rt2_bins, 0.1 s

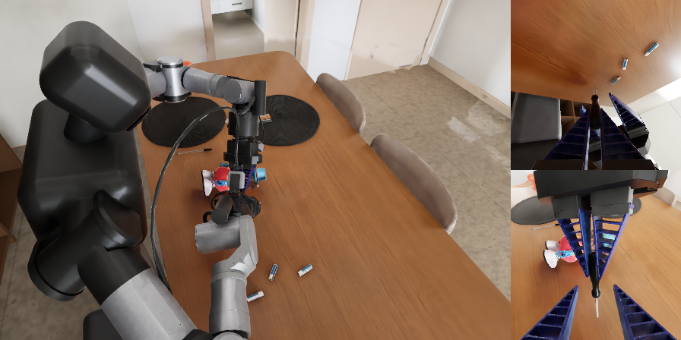R 324 12 180, 36 78 -51, 91 -42 0, 51. L 333 32 198, -21 -51 -83, 69 -68 25, 15. Camera 147 -581 931, 24 65 -72, 93 -36 -1

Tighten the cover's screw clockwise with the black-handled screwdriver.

0 128 128 128 128 128 128 95 128 128 128 128 128 128 255
